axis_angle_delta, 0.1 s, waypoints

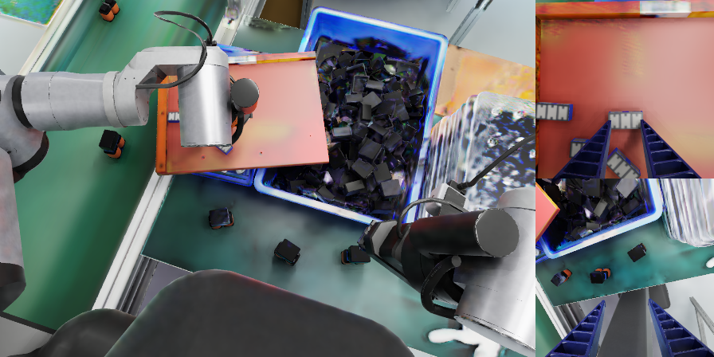R 257 -157 261, 16 14 -98, -29 -94 -18, 57. L 453 186 172, 40 17 -90, 39 -92 0, 37. Camera 143 -10 835, 30 10 -95, 30 -95 0

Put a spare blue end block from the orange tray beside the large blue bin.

right position: 0.0 0.0 0.0; rotation: 0.52 0.34 0.79 0.2; gripper: 5.8
left position: -2.9 -2.7 3.7; rotation: -0.88 -0.04 -0.46 0.9; gripper: 2.5
